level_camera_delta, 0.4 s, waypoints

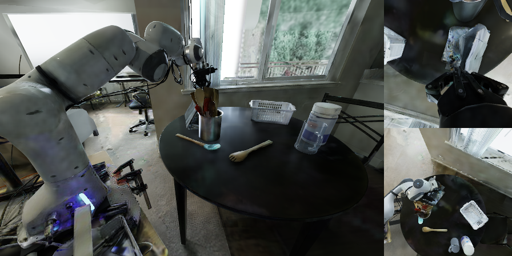R 75 246 995, 17 98 1, -96 17 -20, 9. Camera 447, -1 46 89, 100 3 0

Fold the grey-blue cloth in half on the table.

R546542517500489480491
